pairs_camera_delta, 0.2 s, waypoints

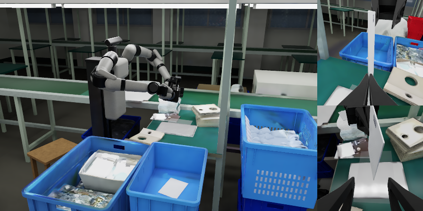R 86 -48 1708, 21 14 97, 96 18 -23, 44. L 122 -65 1875, -3 42 -91, -99 -11 -2, 1. Camera 812, 0 -94 -34

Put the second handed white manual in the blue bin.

R: position x=+4 y=+1 z=+2 rotation rx=+1.0 ry=+0.0 rz=-0.8 grip=-1 | L: position x=+1 y=+3 z=-5 rotation rx=-0.4 ry=+0.7 rz=-0.8 grip=-1
